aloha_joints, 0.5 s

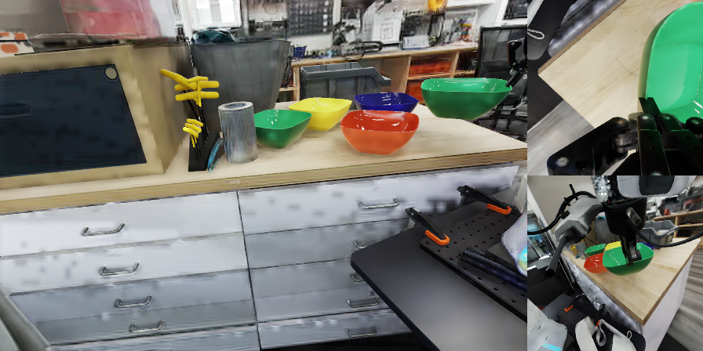R joints -27 -34 -30 -156 6 129 0, 264 -266 161, 30 19 -93, 79 49 36, 2. Camera -102 584 311, 82 -33 -47, -41 -91 -8
[-0.465, -0.591, -0.523, -2.727, 0.107, 2.257, 0.006, 0.03]

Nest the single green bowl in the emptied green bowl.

[-0.444, -0.652, -0.416, -2.719, 0.132, 2.210, 0.121, 0.00]
